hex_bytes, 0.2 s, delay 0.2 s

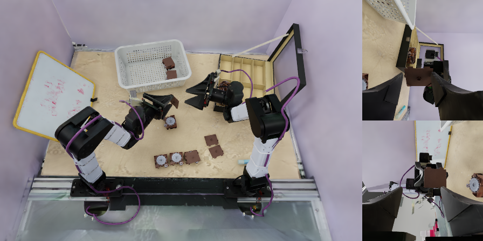R 66 796 533, -96 -1 28, -1 100 0, 78. L -15 828 525, 49 11 86, 8 -99 8, 56. Camera 975, 4 89 46, 100 -4 0

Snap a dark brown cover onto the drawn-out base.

8008008008008008002128037F680080780780BD54
